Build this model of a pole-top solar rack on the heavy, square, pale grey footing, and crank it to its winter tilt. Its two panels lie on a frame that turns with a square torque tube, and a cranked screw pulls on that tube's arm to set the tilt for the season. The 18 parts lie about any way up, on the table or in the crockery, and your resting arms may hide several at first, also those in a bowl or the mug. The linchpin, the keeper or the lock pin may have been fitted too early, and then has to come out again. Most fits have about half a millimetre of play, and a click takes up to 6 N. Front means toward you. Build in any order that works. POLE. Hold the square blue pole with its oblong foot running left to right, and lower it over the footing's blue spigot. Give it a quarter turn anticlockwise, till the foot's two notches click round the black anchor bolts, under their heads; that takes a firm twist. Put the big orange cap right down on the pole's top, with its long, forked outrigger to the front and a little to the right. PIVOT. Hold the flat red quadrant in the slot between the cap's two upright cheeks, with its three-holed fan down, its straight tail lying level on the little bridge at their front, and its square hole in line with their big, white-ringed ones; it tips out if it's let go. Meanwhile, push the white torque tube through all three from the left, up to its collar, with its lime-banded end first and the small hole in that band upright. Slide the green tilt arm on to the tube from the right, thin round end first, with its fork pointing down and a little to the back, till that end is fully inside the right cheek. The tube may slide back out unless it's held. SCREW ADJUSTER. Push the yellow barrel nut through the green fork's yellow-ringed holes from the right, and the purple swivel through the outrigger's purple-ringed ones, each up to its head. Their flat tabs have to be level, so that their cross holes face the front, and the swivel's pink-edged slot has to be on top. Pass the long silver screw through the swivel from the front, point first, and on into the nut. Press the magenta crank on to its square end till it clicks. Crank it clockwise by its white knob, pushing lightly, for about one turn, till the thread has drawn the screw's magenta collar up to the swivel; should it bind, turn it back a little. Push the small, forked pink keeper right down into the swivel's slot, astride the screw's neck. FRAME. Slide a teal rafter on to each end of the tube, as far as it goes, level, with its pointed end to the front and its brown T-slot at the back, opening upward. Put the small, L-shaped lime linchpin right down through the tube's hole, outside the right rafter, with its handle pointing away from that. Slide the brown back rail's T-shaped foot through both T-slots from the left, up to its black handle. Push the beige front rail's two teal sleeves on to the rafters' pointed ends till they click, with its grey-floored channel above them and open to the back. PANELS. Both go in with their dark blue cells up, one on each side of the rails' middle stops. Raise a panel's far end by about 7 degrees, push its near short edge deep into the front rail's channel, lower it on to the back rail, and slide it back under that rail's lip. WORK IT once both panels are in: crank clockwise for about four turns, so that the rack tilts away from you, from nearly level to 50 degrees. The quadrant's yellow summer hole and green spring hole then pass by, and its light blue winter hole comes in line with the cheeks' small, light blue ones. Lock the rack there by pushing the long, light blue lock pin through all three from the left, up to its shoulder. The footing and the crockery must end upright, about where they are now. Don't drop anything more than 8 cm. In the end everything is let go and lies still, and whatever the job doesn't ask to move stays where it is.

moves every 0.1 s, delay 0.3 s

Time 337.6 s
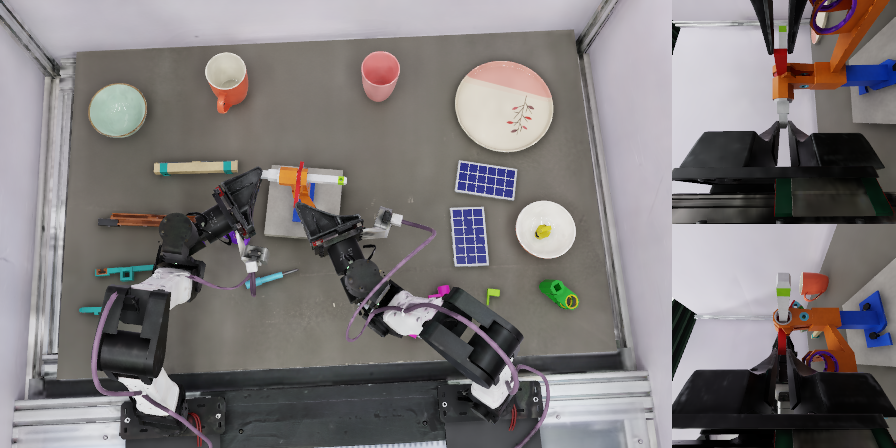C575 R481817344459500591500600500013 L463817357584499554500600502013

R501500501 L503500497
R500499500 L503500497
R500500500500500500514 L503500497
L503499497
L503500498
R502500502500501500492
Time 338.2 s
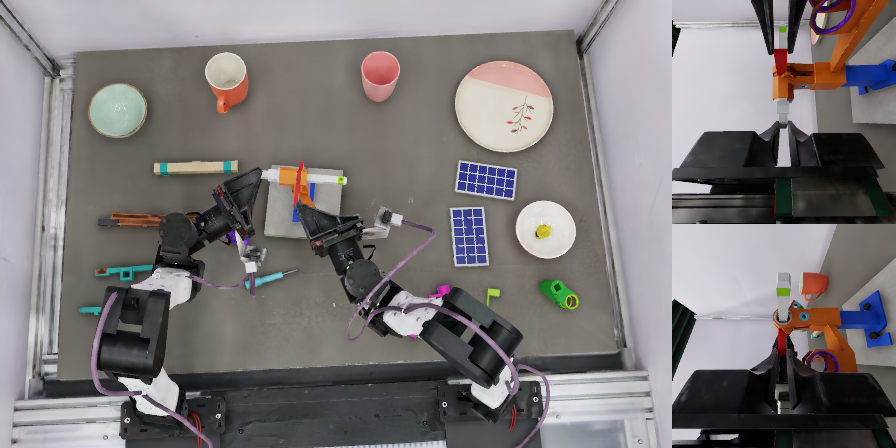C575 R481817344459500591500600500013 L463817357584499554500600502013

R502501502500501500491
R502501502500501500493
R502500502
R502498502
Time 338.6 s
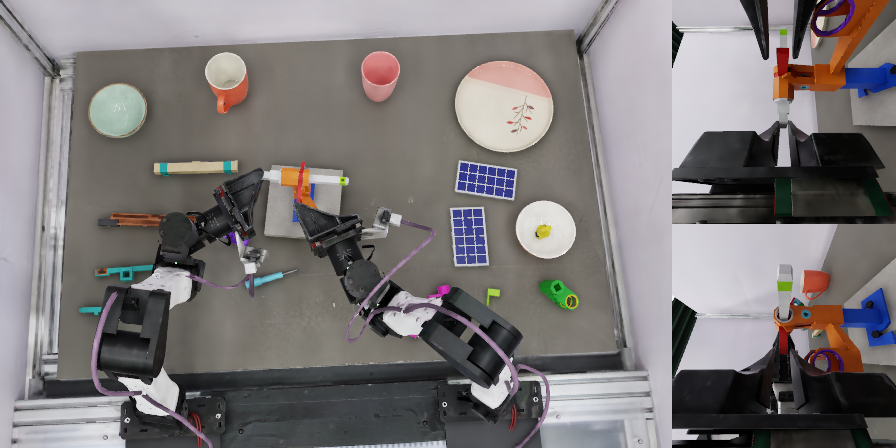C575 R480817343458499591500600501017 L464817357585499552500600502013

R502498501
R505497497
R507497493
R509497489
R510498486
R510497485500502501500
R508497485
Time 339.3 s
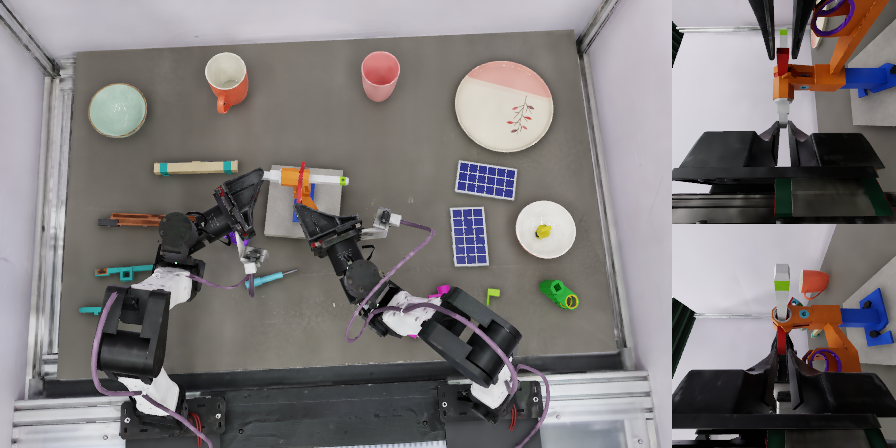C575 R481818343458500591500600500016 L464817357585499552500600502013

R508497486500501501500
R509496487
R510493489
R508492491
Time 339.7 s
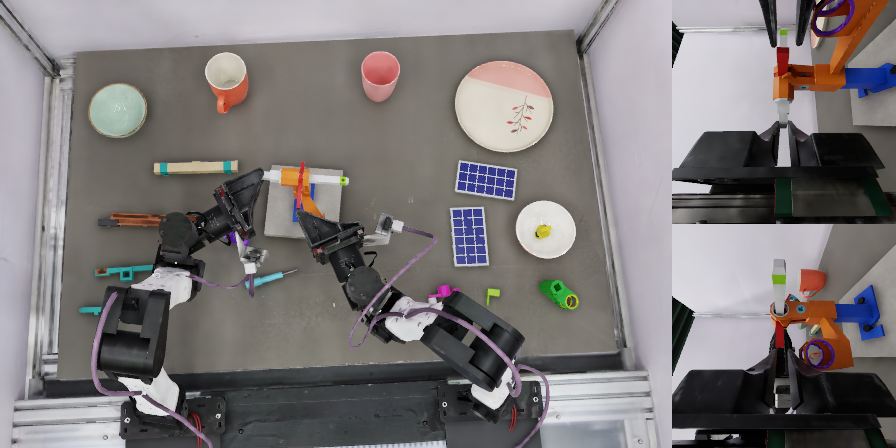C575 R482819340458501591501600500016 L464817357585499552500600502013

R507492493
R506493494
R506493495
R506493495
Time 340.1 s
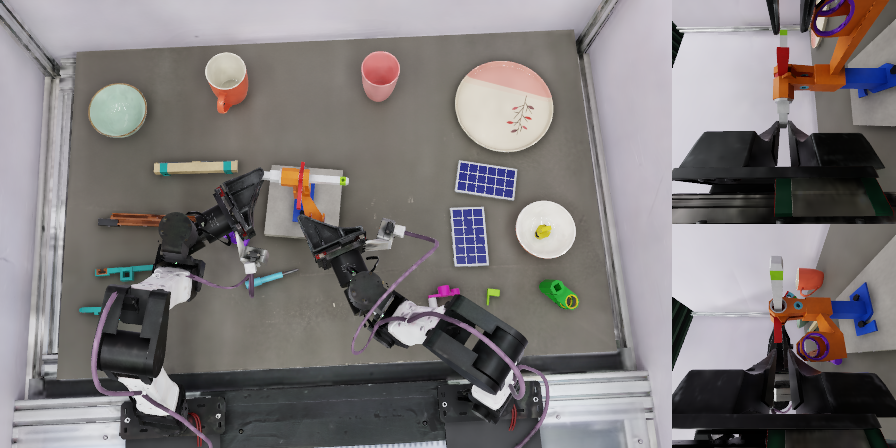C575 R482819338458501591502600499016 L464817357585499552500600502013

R506493495
R505493496
R503494498
R501496499
hold
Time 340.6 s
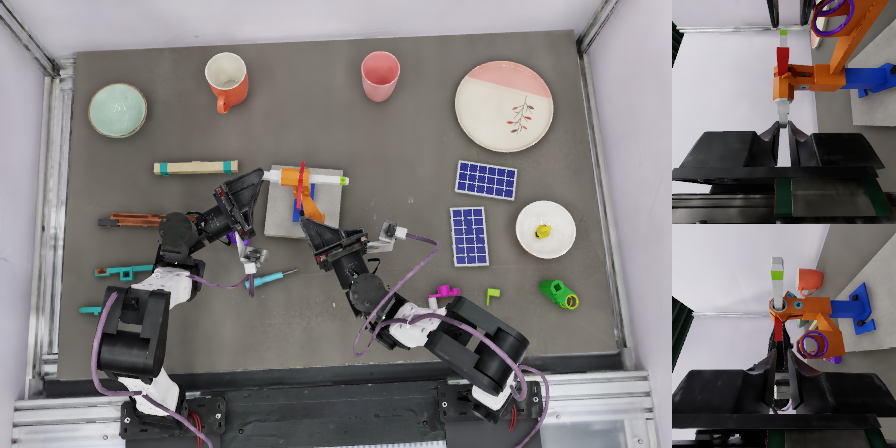C575 R484818337459501591501600500016 L464817357585498552500600502013

R500502499
hold
hold
hold
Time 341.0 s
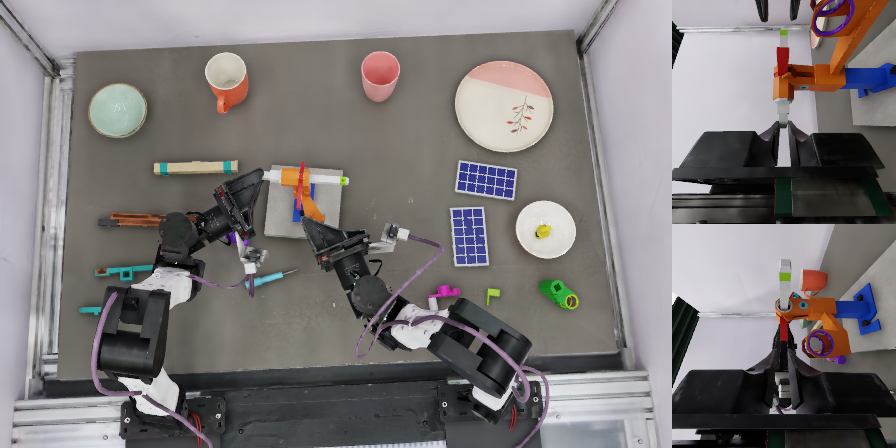C575 R484817337459499591500600501016 L464817357585498552500600502013

hold
R504505492498495493500
R509509485496491487500
R514509483495487483500
R515510485495484482500
R516516490494484480507
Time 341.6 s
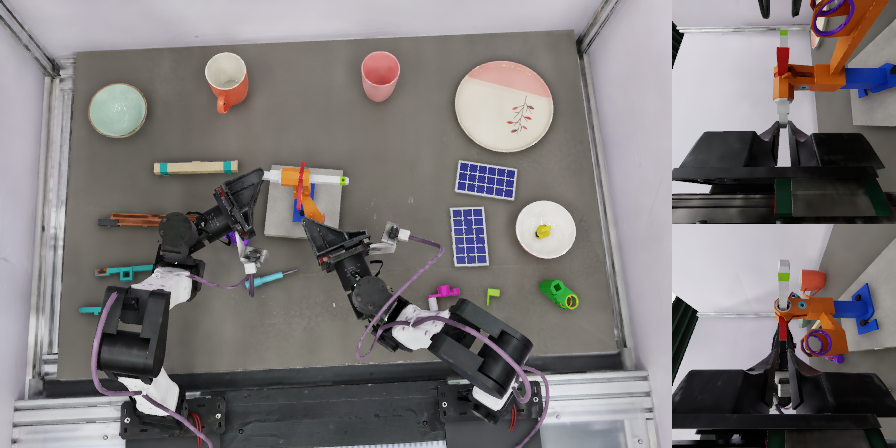C575 R485817336458500591501600500016 L464817357585498552500600502013

R517525491493484478507
R516528490493484478514
R516528489493484479509
R517527488493484480514
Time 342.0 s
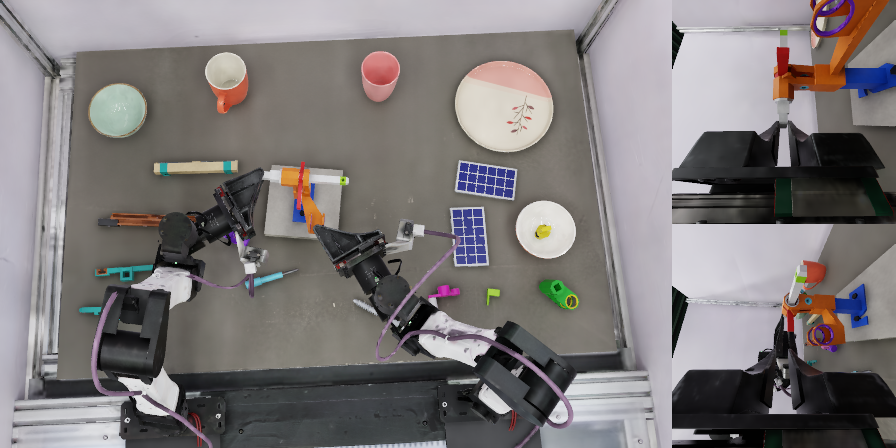C575 R492813332447506585512599500022 L464817357585498552500600502013

R518525488493484480508
R519524487493484481514
R519522488493484481509
R519519488494484482514
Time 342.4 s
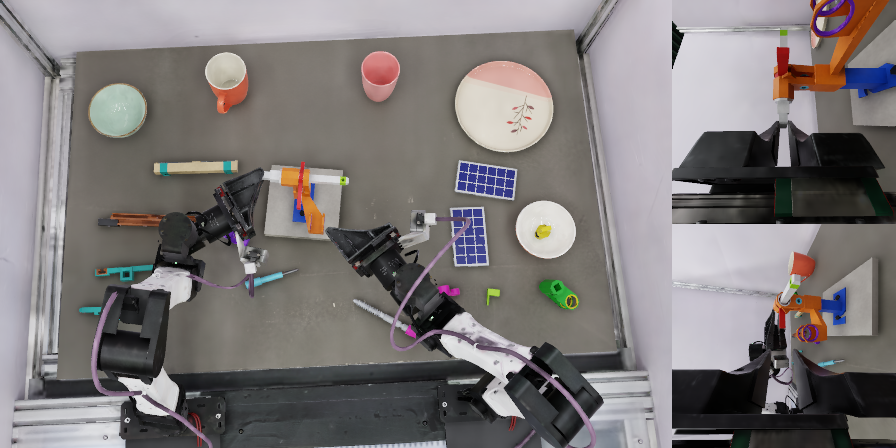C575 R497814331440515579524597500036 L464817357585498552500600502013

R518516489494484483509
R517509491495483484506
R517503492497483485500
R518502491497483485500
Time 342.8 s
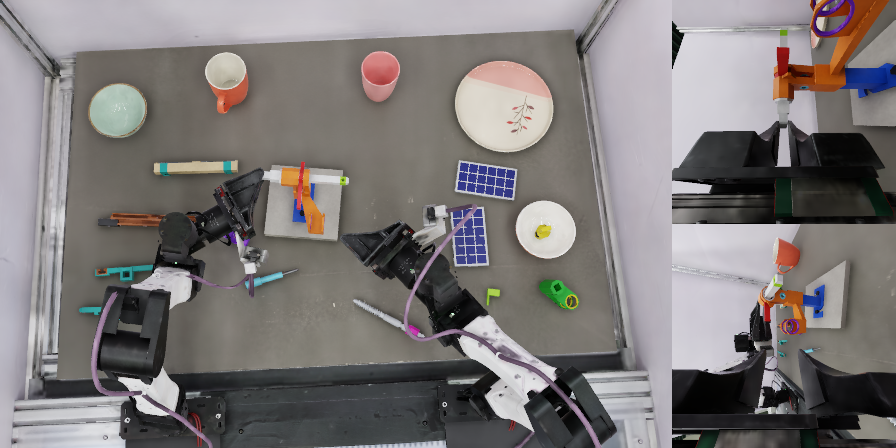C575 R505819328435528571538592499051 L464817357585498552500600502013

R519503490497484486500
R519504489496484486500
R520504490496484486500
R520503490496484486500
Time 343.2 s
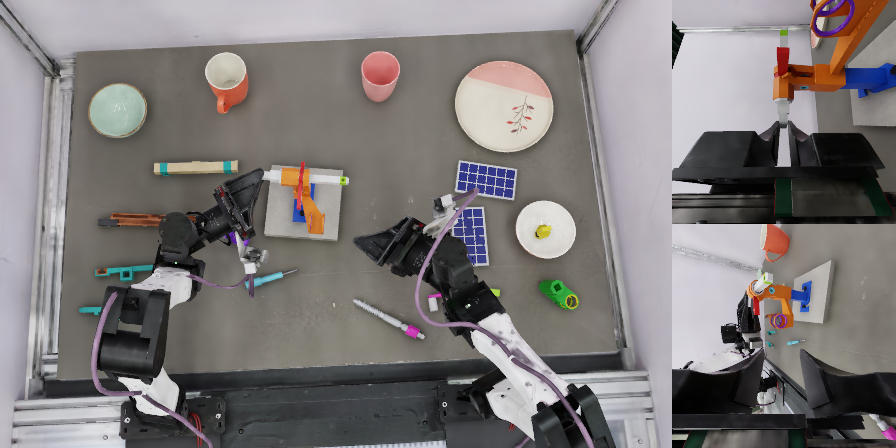C575 R512820327432539562551586502054 L464817357585498552500600502013

R521503490497484486500
R521504489496484486500
R521506489495484486500
R521507489495484487500
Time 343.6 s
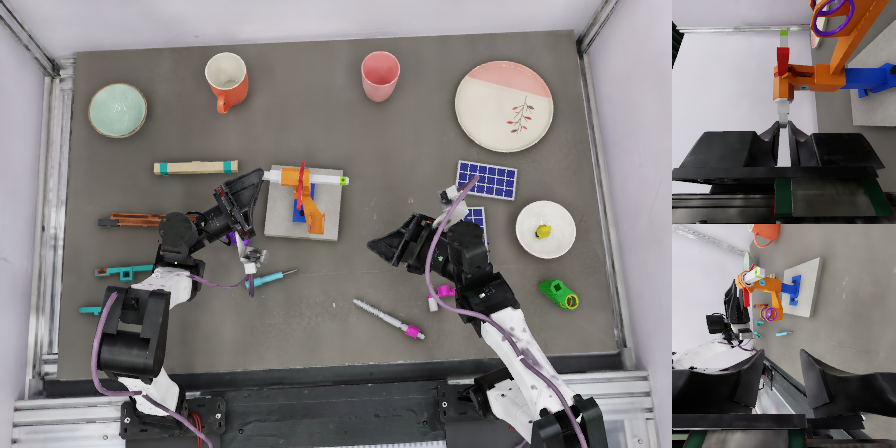C575 R519819326431548554561579507054 L464817357585498552500600502013

R522507488494485487500
R522506488494485487500
R522505488494484487500
R523504489495484487500
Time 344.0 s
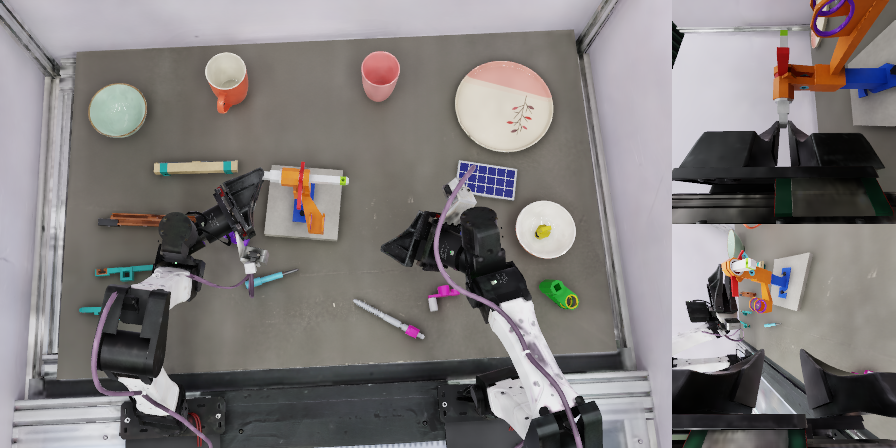C575 R526820325433558546570570514054 L464817357585498552500600502013

R524504488494484488500
R524504488494485488500
R523503488494485488500
R523503488494485488500
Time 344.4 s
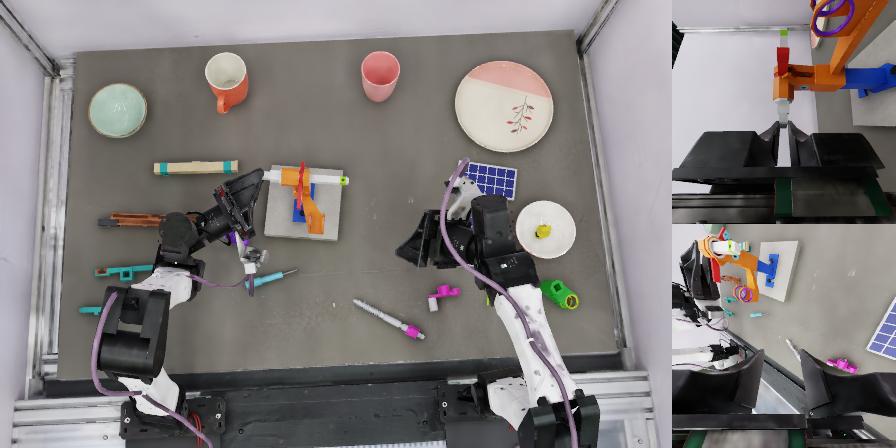C575 R532821324436566539576562520054 L464817357585498552500600502013

R524503488493486488500
R526504490493487487500
R527505490493487486500
R527505490493487486500
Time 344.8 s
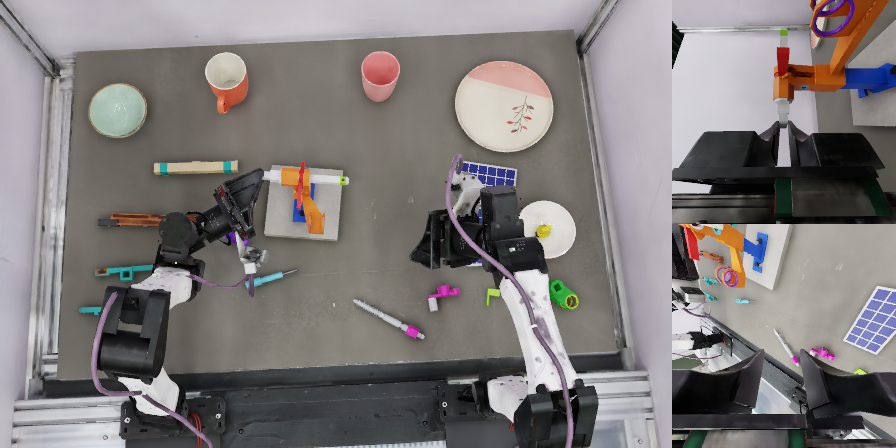C575 R539821323441575529580552530054 L464817357585498552500600502013

R527504489493487486500
R528504490493487487500
R528504490493488487500
R528504490493488486500
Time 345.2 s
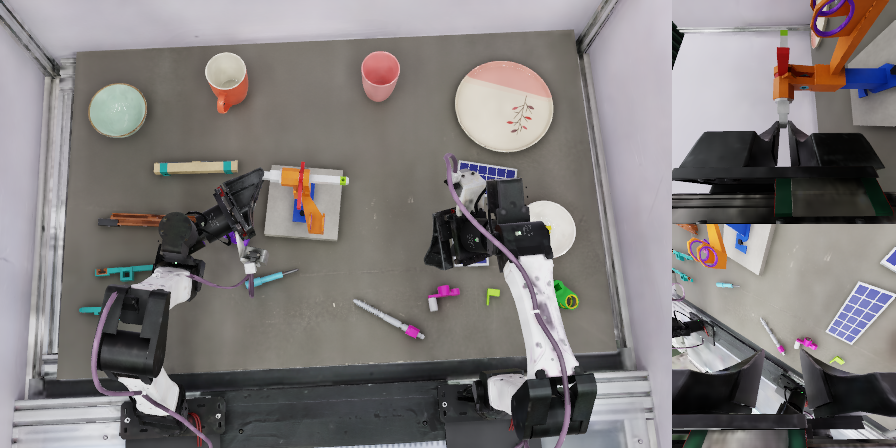C575 R546823322449583522583541538054 L464817357585498552500600502013

R528503489493488486500
R528502490493488486500
R529503490492488487500
R529503490492488487500
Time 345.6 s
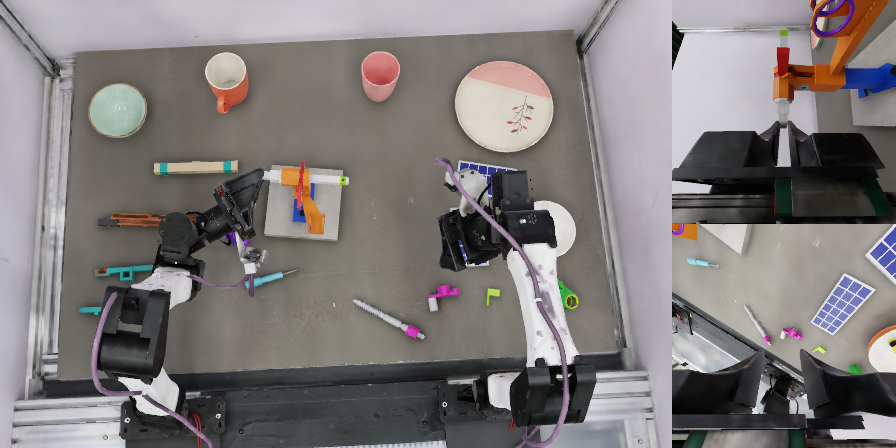C575 R553824322458589516583531547054 L464817357585498552500600502013

R529504490492488486500
R528502490492488486500
R528502490492488486500
R528502491492488486500
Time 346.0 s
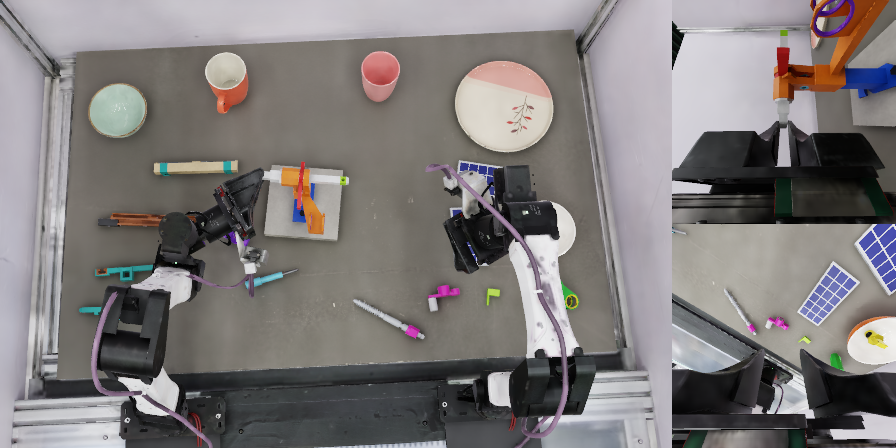C575 R560825321469594510581521555054 L464817357586498552500600502013

R529502490491489486500
R529502490491489486500
R530501491492489486500
R529501490492489486500
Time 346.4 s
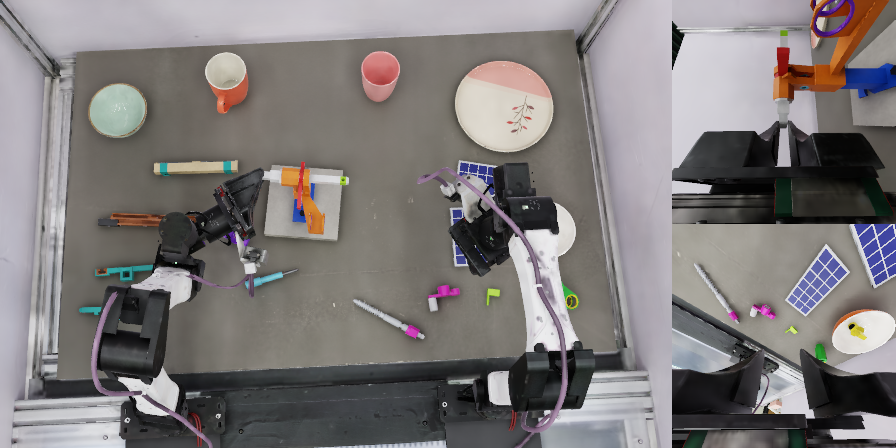C575 R567826321481598506576511564054 L464817357586498552500600502013

R529502490492489486500
R529503489491489486500
R530504488490489486500
R530506487489489486500
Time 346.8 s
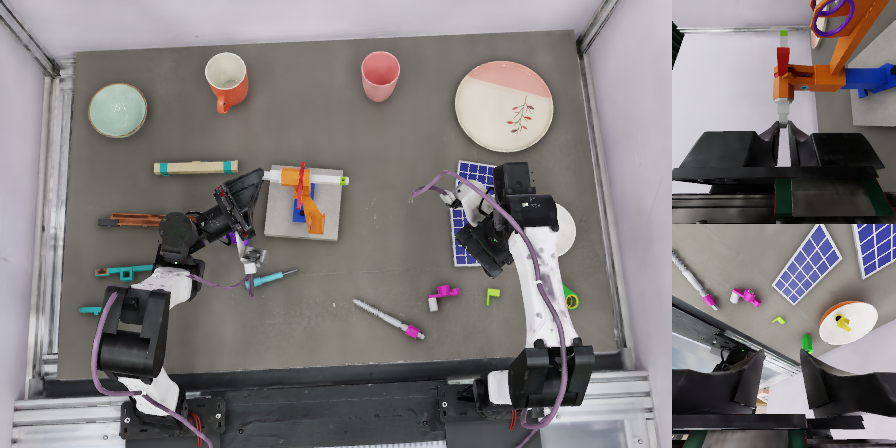C575 R573826321492600505571502570054 L464817357586498552500600502013

R530508485489489486500
R531510486489488486500
R532510488490487486500
R537511491492488489500
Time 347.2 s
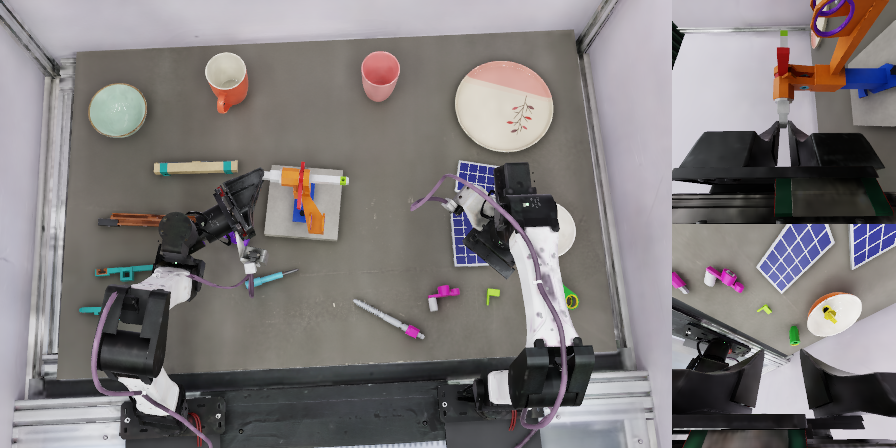C575 R580826321505600504563494577054 L464817357586498552500600502013

R541512491494490492500
R545515491496494495500
R543515492498497497500
R531511494498497499500
